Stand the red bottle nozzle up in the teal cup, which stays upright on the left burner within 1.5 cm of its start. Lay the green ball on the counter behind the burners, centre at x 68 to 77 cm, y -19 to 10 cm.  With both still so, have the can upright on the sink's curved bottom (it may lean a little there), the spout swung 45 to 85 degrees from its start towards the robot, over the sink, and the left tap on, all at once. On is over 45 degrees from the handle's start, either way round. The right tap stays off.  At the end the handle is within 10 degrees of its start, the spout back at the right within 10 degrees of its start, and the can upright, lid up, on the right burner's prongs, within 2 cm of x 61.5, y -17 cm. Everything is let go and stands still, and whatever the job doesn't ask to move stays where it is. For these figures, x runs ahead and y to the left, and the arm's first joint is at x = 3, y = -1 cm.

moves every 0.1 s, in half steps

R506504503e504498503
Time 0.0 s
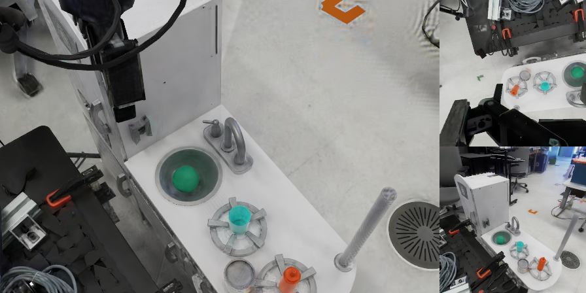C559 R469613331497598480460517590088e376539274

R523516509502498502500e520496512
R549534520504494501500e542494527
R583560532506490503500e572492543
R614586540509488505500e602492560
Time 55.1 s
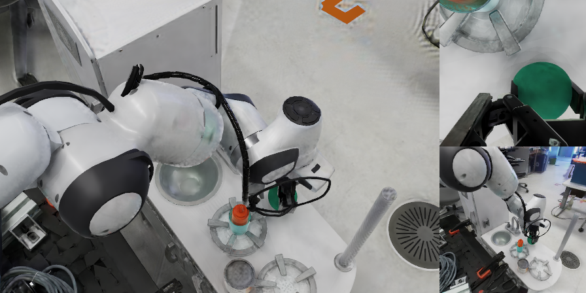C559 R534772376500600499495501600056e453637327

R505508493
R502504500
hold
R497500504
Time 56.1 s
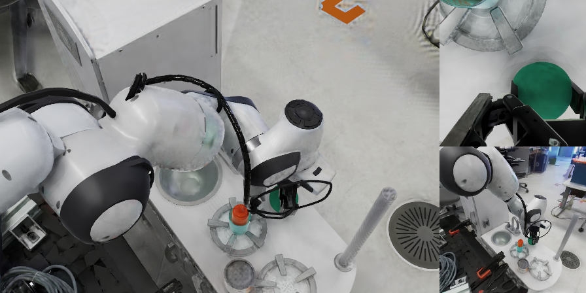C559 R535773376500600500496500600056e453639326

hold
hold
hold
R500498498500500500532
R500498498500500500532
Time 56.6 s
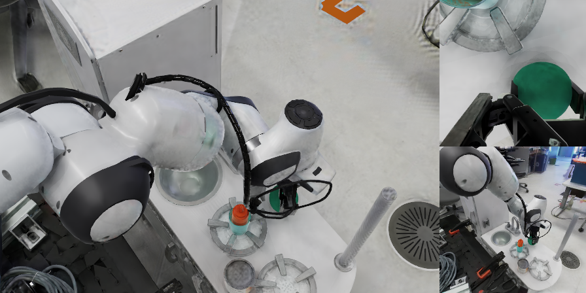C559 R535773376500600500496500600060e453638326

R497470492500502498532
R495442489500506498524
R483408462500522496514
R470382439500536496505
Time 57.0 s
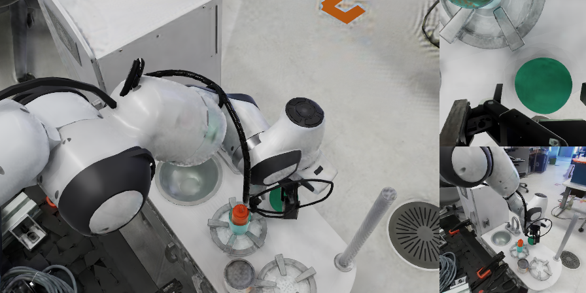C559 R536768374501600500500500600087e454632326

R459396412498544496500
R452418393496544497500
R451442381496542497500
R443462382495542495500
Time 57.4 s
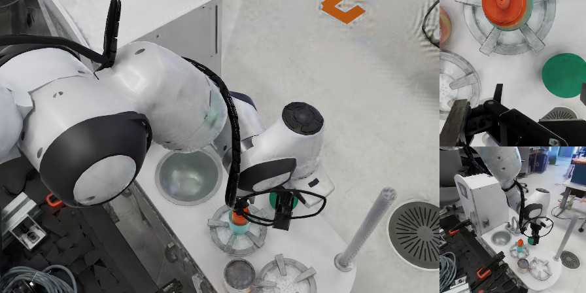C559 R532759364501600500516500599087e455615327

R439474387495542493500
R436478393495540493500
R450476420497532492500
R450474424497530492500
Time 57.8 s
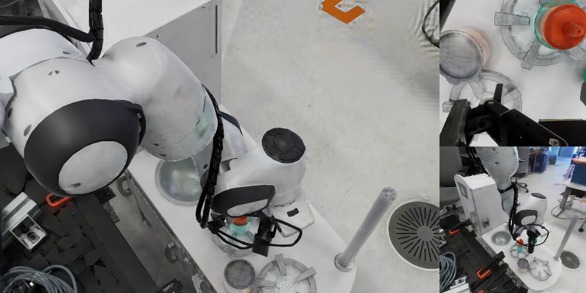C559 R524760349502600498534501594087e455606326

R448472426497532492500
R444472422497534492500
R453472431497530492500
R458474439497528492500
